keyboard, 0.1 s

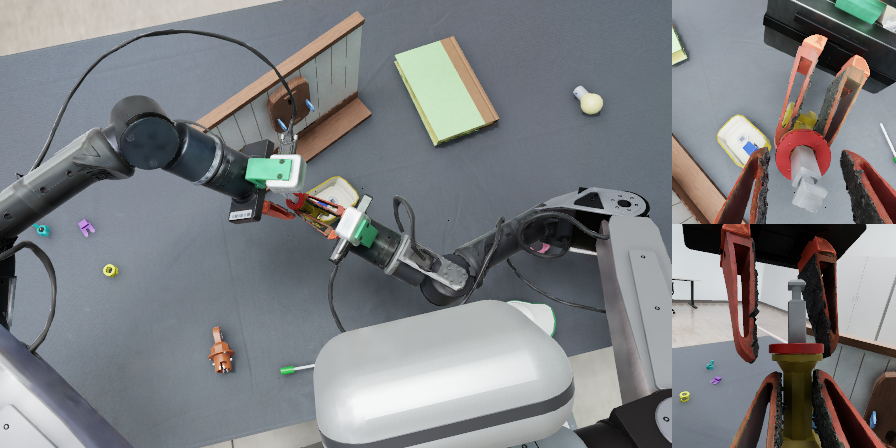R -43 740 228, -88 -10 47, 48 -15 86, 14. L -67 716 232, 63 78 -9, -13 0 -99, 37. Camera 1029, 0 96 27, 100 0 0

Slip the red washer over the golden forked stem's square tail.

R> x14 L> a6 r7 w1 z5
